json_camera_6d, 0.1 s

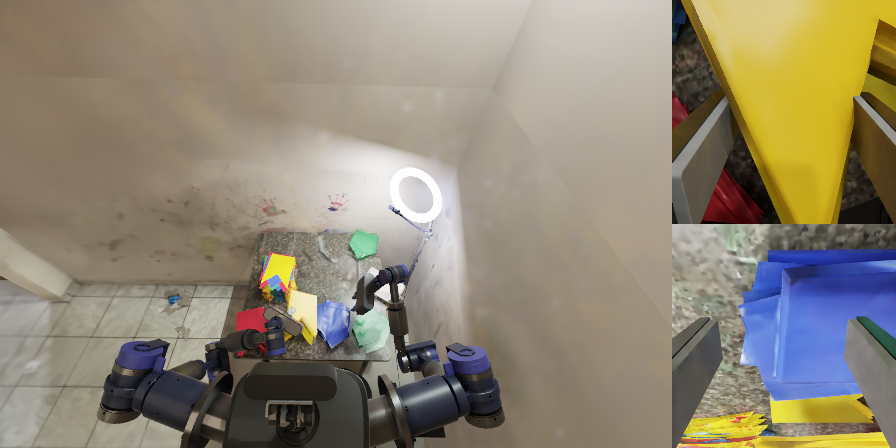R 82 368 1260, -33 56 77, -11 78 -61, 50. L -198 416 1186, 2 29 96, 88 45 -16, 45. Camera 1356, 2 -63 -78
{"right": {"position": [0.082, 0.368, 1.260], "rotation": [0.939, 0.284, 0.194, -0.110, 0.782, -0.614], "gripper": 0.050}, "left": {"position": [-0.198, 0.416, 1.186], "rotation": [0.480, -0.842, 0.244, 0.877, 0.454, -0.159], "gripper": 0.045}}

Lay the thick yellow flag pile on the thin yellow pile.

{"right": {"position": [0.082, 0.368, 1.260], "rotation": [0.939, 0.284, 0.194, -0.109, 0.782, -0.614], "gripper": 0.050}, "left": {"position": [-0.199, 0.419, 1.189], "rotation": [0.479, -0.845, 0.238, 0.877, 0.452, -0.162], "gripper": 0.002}}
